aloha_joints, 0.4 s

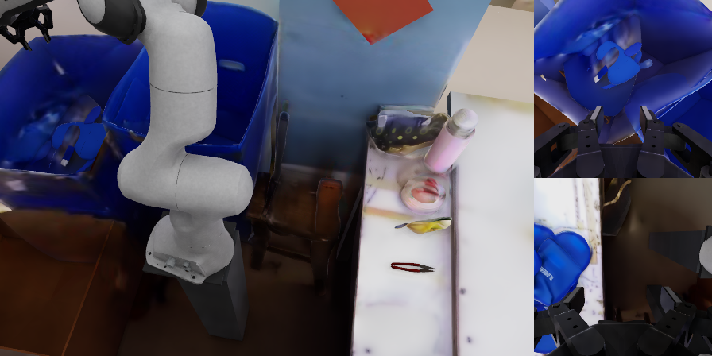R joints 0 -41 0 -154 1 112 45, 325 -245 297, -2 1 -100, -100 -1 2, 85. L joints 90 28 62 -103 -33 124 -19, -540 643 266, -13 12 -98, 67 74 0, 42. Camera 226 -124 1009, -9 52 -85, 98 18 0
[1.579, 0.497, 1.080, -1.803, -0.573, 2.168, -0.327, 0.49, 0.008, -0.711, 0.001, -2.691, 0.014, 1.961, 0.779, 1.00]

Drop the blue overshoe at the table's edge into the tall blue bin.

[1.567, 0.504, 1.096, -1.796, -0.556, 2.161, -0.354, 0.49, 0.008, -0.711, 0.001, -2.691, 0.014, 1.961, 0.779, 1.00]
